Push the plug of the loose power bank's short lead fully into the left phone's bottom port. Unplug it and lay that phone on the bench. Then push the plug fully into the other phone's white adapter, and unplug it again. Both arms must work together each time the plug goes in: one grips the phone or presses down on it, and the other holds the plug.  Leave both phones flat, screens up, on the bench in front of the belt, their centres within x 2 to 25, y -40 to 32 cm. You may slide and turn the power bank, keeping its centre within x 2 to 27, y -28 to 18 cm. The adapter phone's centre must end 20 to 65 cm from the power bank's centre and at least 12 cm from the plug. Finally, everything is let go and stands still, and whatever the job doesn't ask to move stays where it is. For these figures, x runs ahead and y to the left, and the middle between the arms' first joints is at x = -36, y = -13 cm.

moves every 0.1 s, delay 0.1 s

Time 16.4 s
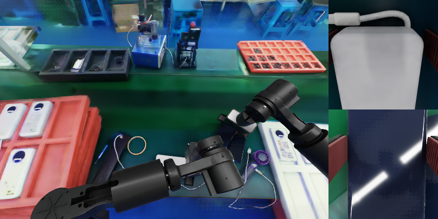C560 R581665318525593527575500434072e619584241 L525672272499600499489499401077e453583241

hold
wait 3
L504500501
L509501502
L513500500499499500500
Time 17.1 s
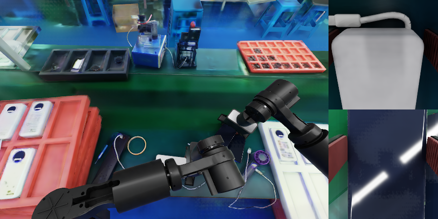C560 R581665318525593527575500434072e619584241 L527672273499600499489499401077e455582240

L514499497
L513499494497500500500
L512499492496501500500
L512499491496500500500
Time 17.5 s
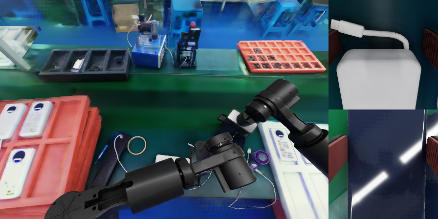C560 R581665318525593527575500434072e619584241 L532672271499600495489495401077e461581239

L512498491496500500500
L508499494
L507500495
L508500495
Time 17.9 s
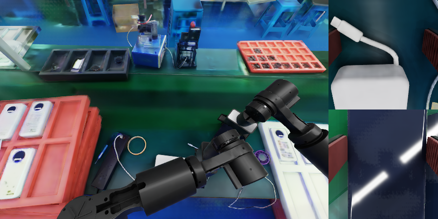C560 R581665318525593527575500434072e619584241 L535672269499600492489492401078e465580238

L506500496
L504494500500495497495
L504488503501489493495
L502491503501493495500
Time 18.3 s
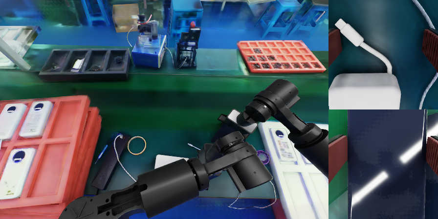C560 R581665318525593527575500434072e619584241 L538669268504600493497493400074e463580238

L500495504501492494492
L503494505501487491493
L501495507502486489487
L501496506503485489492
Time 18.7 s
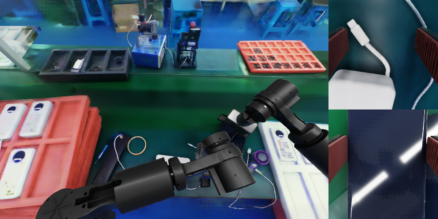C560 R581665318525593527575500434072e619584241 L539667269517599497512495401062e452584240

L499498505503487491488
L498499504503490493493
L499499504503491494500
L499500503502494496500e485502500
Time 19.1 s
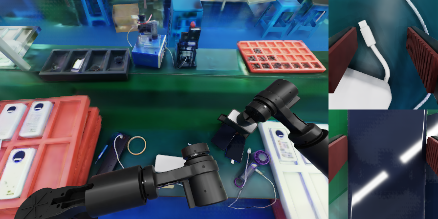C560 R581665318525593527575500434072e619584241 L540666271527596505529496404050e440588240

L499500503502495497493e486502500
L498499504503493496493
L499499503503492495495
L499500502502493495500
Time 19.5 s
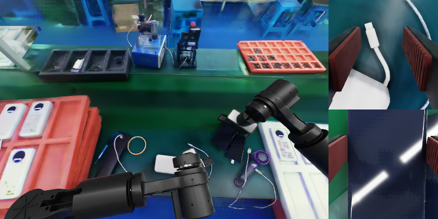C560 R581665318525593527575500434072e619584241 L540666272533594512539498408042e433591239

L498500502503492495494
L498499503504491495494
L498499503504492496495
L498500502503494497500
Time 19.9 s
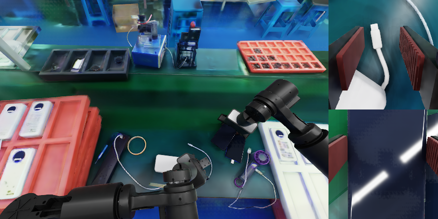C560 R581665318525593527575500434072e619584241 L539665273537591520550499414035e428595237

L498500502503493496495
L498500503504491495495
L498500502504492496495
L499500500502496498500
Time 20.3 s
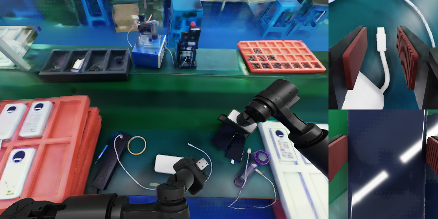C560 R581665318525593527575500434072e619584241 L539665274540587529560499420030e425598235

hold
hold
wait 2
R496499499 L499502500500500500492
R493500497 L499504500500499500492
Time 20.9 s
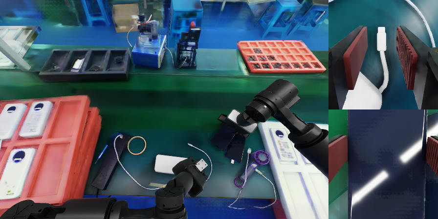C560 R581665318525593527575500434072e618584240 L539665274540587529560499420024e424599234

R489500496 L500505500500499500494
R488500495 L500505500
R487500495 L500504500
R488500496500499500490 L500503500500499500500
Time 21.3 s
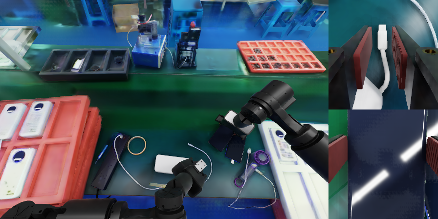C560 R576665316525593527575499434072e615583240 L539667274540587530561499421020e424600234

R492500497
R492500497 L500501500
R492500497 L500501500
R491499496 L499502500
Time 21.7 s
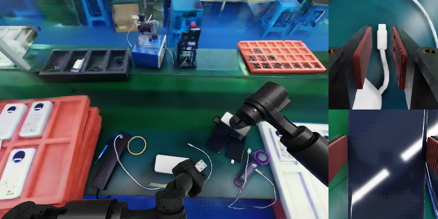C560 R574665315525593527575499434072e613582239 L539667274540587530561499421020e424600233

R492500497
R493500498
R494500498 L501501500
R494500498500499500490
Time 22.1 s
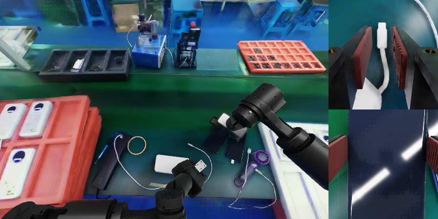C560 R571665314525593527575499434072e610581238 L539667274540587530561499421020e424600233

R496500498
R497501498 L500501500
R497502498
R496502499
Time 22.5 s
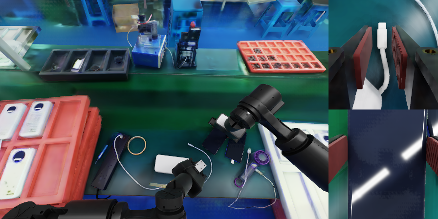C560 R569665313524593528576500435072e609581238 L539668274539587530561499421020e424600233

R496501499
R497501499 L500501501
R497501499
R497501499
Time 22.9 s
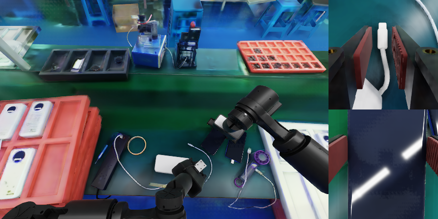C560 R568666313525593528576499435072e608581237 L539668274540587530561499421020e424600233

R498501499
R498501499
R498501499
R498501499
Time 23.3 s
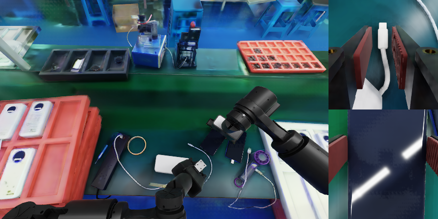C560 R567666313525593528576499435072e607581237 L539668274540587530561499421020e424600233

R497501499 L500501500
R497501499
R497501499
R498501499
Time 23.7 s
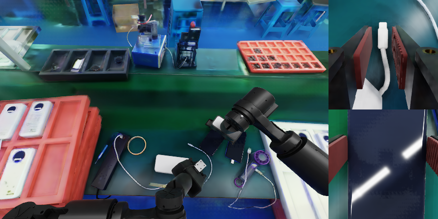C560 R567666312525593528576499435072e606581236 L539668274540587530561499421020e424600233

R498501499
hold
hold
hold
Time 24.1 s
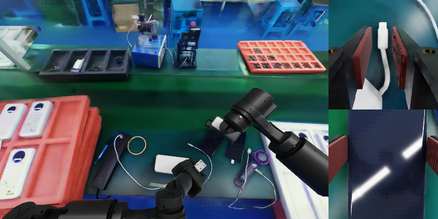C560 R566667312525593528576499435072e606581236 L539668274540587530561499421020e424600233

hold
R498500496 L500499499500500500480
R496500492 L500498499500499500480
R496500490 L500499500500499500489
R496501491 L500499500500500500492
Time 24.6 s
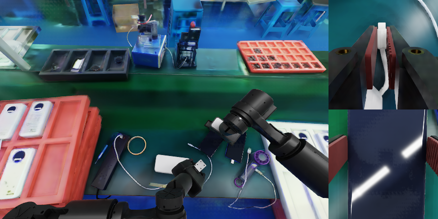C560 R565666310525593528576500434072e606582236 L538668274539587530562499422009e424601233

R497501492 L500500500500500500492
R497500492 L500498500500500500492
R497500493 L500497500
R497500494 L500497500
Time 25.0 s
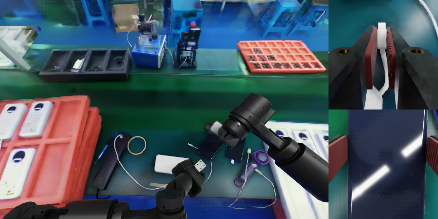C560 R564666307525593528576500434072e607584236 L538668274539587530562499422009e425601233

R498500495 L500497499
R498500497
R498501497 L500498500500498500492
R498501496 L500497500
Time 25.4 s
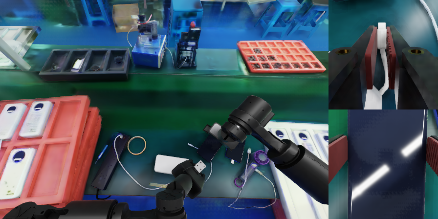C560 R563666305525593528576500434072e607585235 L538668274538587530563499423009e425601233

R499500495 L500497500501498500492
R499500496 L500497500501497500492
R499500497 L500497499
R499500497 L500497499500499500492
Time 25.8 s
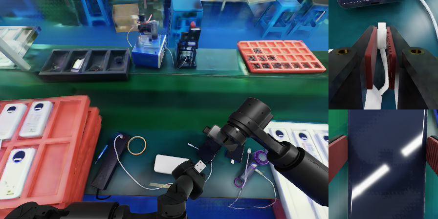C560 R563666304524593528576500435072e608585235 L538667274537587532566500424009e426601233

L500497500500497500492
L500497500500496500492
L501497500500496500492
L500497500500497500492
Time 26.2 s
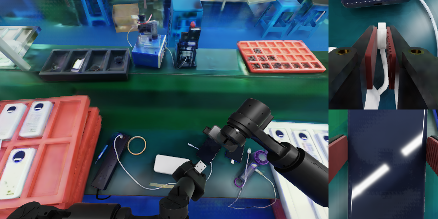C560 R562666303525593528576500435072e608586235 L537666274535587534570500428009e427601233

L500496500500497500492
L500497500500496500492
L501497500500496500492
L501497499500497500492
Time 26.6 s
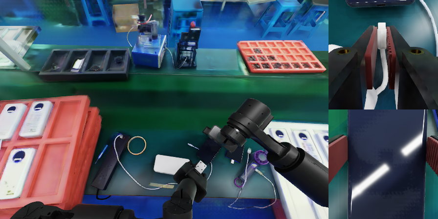C560 R563666303525593528576500435072e608586235 L537665274533588535574500433009e429601233

L500496500501497500492
L500497500501496500492
L501497500
L501498499
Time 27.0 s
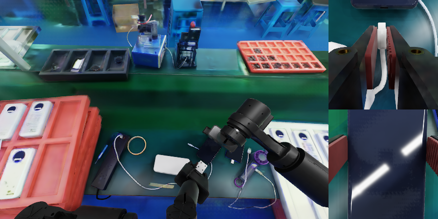C560 R563666303525593528576500435072e608585235 L537664274531587538577500436009e430601233

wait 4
R499500500
R498500499
R498500498
R498500498
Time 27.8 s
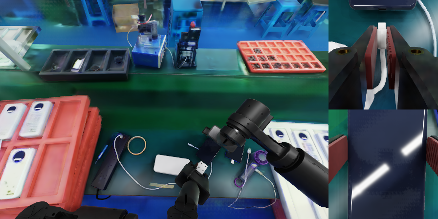C560 R562666303524593528576500435072e607585235 L537664274531587538577500436009e430601233

R498500499
R498500499
R498500498
R498500498
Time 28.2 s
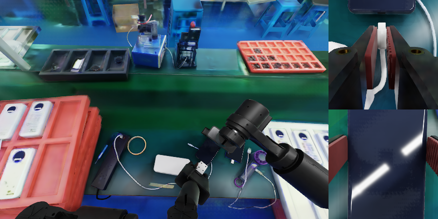C560 R561666302524593528576500435072e607585235 L537664274531587538577500436009e430601233

R498500499
R498500499
R497500498
R498500499
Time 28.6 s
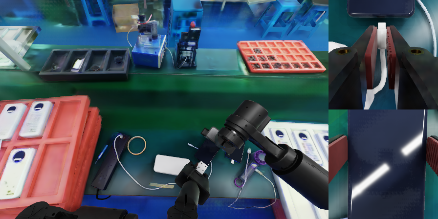C560 R560666302524593528576500435072e606585234 L537664274531587538577500436009e430601233

hold
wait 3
R500499499
R501499498
hold
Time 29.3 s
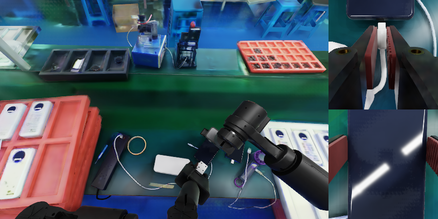C560 R560666301524593528576500435072e606585234 L537664274531587538577500436009e430601233

hold
hold
hold
hold
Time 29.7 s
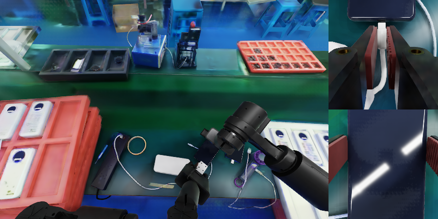C560 R560666301524593528576500435072e606586234 L537664274531587538577500436009e430601233

hold
R500500499
R499500499
R498500498
R498500497
R498500497
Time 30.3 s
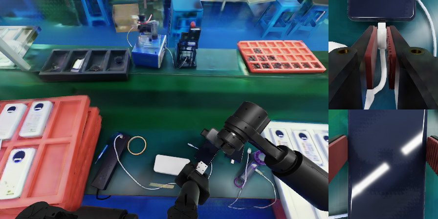C560 R560666300524593528576500435072e606586234 L537664274531587538577500436009e430601233

R498500497
R497500497
R498500498
R498501498
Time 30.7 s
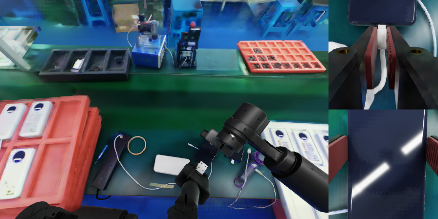C560 R559666299524593528576500435072e606586234 L537664274531587538577500436009e430601233

R498500498
R498500497
R498500498
R498500498
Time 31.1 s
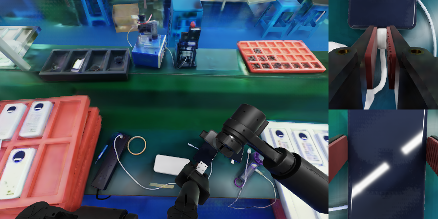C560 R558666299524593528576500435072e605586234 L537664274531587538577500436009e430601233

R498500497
R497500497
R498500498
R498500498
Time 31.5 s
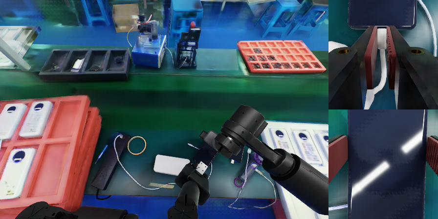C560 R558666298525593528576500435072e605586233 L537664273531587537576500436009e430601233

R498500498
R499500498
hold
hold
hold
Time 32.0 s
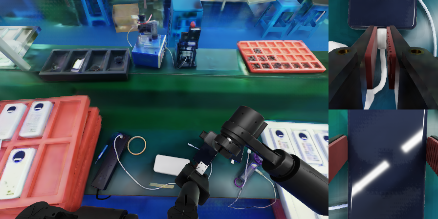C560 R558666298525592528575500434072e605586233 L537664273531587537576500436009e430601233

R502500503
R505500507
R508500509
R509500510
R510500512501499500490
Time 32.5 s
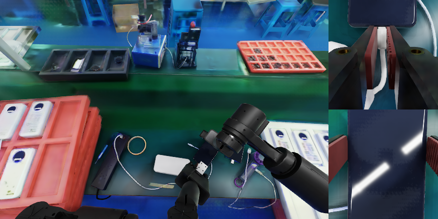C560 R560666300524593528576500435072e607586234 L537664273531587538577500436009e430601233

R509500512501498500490
R506499510500493500490
R502499508500488499490
R500498508501486500490
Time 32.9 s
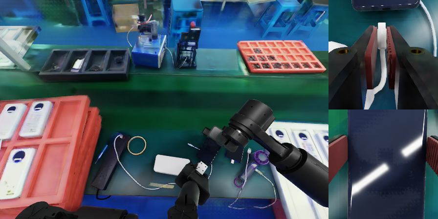C560 R561666304520593531584500446072e612587236 L537664273531587538577500436009e430601233

R499499508501484500490
R499499507500484500490
R498499507500484500490
R497498507501484500490
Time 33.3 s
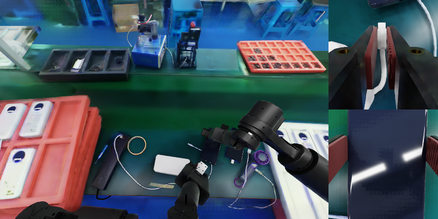C560 R560666306513593534594500465072e618589238 L537664273531587538577500436009e430601233

R497498506501484500490
R497499505500484500490
R497499506500484500490
R497499505501484500490
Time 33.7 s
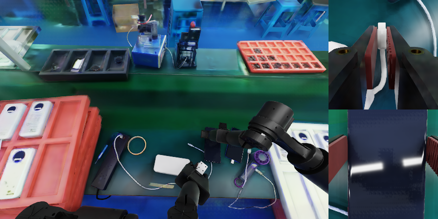C560 R557665308503593536600500492072e625590239 L537664273531587538577500436009e430601233

R496499505501484500490
R496499504500484500490
R495499504500485500490
R495499504500485500490
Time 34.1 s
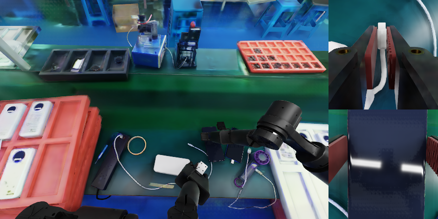C560 R554665309494593536599499517072e631591240 L537664273531587538577500436009e430601233

R494499504500484500490
R494499503501484500490
R494500502501484501490
R494501502500484500490
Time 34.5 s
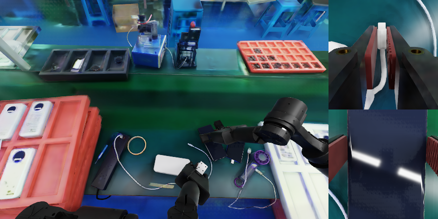C560 R551664310485593534591500542072e634590241 L537664273531587538577500436009e430601233

R494501503500485500490
R492502502500485500490
R492503501500485500490
R492504501500484500490
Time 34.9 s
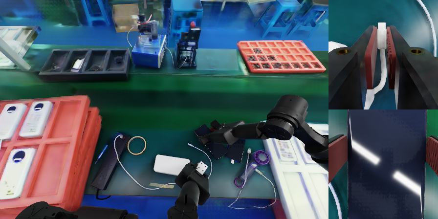C560 R547666309477593529578499563072e636590242 L537664273531587538577500436009e430601233

R491503501500484501490
R492505501499488501490
R494506500499490500490
R497508501500494500490
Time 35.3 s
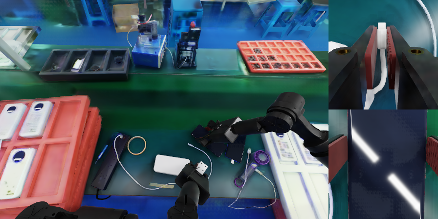C560 R545668310473593524566500575072e636589242 L537664273531587538577500436009e430601233

R499509501
R501507501
R501504500
R501503500
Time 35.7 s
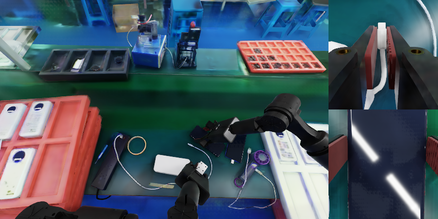C560 R544670309472593523565501576072e635590241 L537664273531587538577500436009e430601233

R501503501
R501503501
R501502501500500499514
R501501501500500499510
